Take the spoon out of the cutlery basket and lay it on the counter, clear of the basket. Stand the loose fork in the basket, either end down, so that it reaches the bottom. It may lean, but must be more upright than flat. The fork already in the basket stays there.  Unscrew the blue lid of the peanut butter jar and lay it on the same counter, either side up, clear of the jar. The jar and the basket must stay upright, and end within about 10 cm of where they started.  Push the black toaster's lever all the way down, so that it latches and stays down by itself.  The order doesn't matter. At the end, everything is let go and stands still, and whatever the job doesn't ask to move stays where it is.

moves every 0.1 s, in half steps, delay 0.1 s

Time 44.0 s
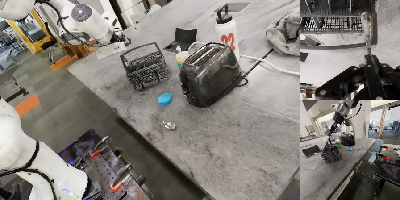C537 R422588485498574568400500496006e378480361

R499502496
R499502496
R499502496
R498520494
R497536495496500501494
R499560496
R500582500494498500494
R502602508492498500494
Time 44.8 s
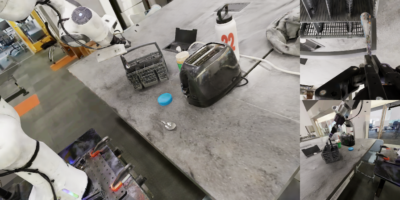C537 R421593483498575567400500497006e380481362

R504616514490498501494
R506620521490498501494
R508618529492500500494
R511602534492500500494
R512590538492500500494
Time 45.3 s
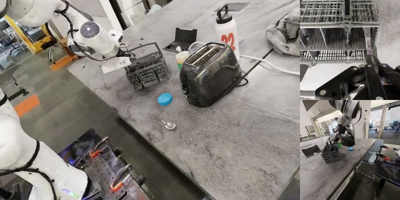C537 R420612481498580560400500496006e388486370

R512570538492500500494
R512556536491498498494
R510538530
R509524527
R508516523
